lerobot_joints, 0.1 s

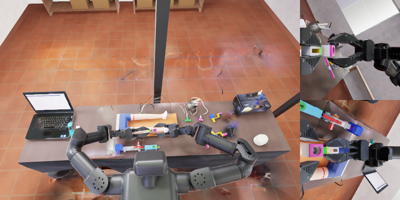R joints -93 -83 108 -134 -36 2 29, 368 -65 209, 21 82 -54, 88 8 47, 42. L joints -92 49 -136 -94 39 -55 -1, 373 -5 184, 11 -99 -4, -88 -8 -47, 18. Camera -82 -1 1339, 53 -2 -84, -4 -100 0
{"right_j1.pos": -93.3, "right_j2.pos": -83.1, "right_j3.pos": 108.1, "right_j4.pos": -134.4, "right_j5.pos": -35.6, "right_j6.pos": 1.5, "right_j7.pos": 29.1, "right_grip.pos": 39, "left_j1.pos": -91.7, "left_j2.pos": 48.9, "left_j3.pos": -136.3, "left_j4.pos": -93.6, "left_j5.pos": 38.8, "left_j6.pos": -54.7, "left_j7.pos": -0.9, "left_grip.pos": 17}

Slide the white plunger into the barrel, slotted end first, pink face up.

{"right_j1.pos": -93.1, "right_j2.pos": -82.1, "right_j3.pos": 108.3, "right_j4.pos": -134.1, "right_j5.pos": -35.6, "right_j6.pos": 2.0, "right_j7.pos": 28.4, "right_grip.pos": 38, "left_j1.pos": -91.7, "left_j2.pos": 48.9, "left_j3.pos": -136.3, "left_j4.pos": -93.6, "left_j5.pos": 38.8, "left_j6.pos": -54.7, "left_j7.pos": -0.9, "left_grip.pos": 4}
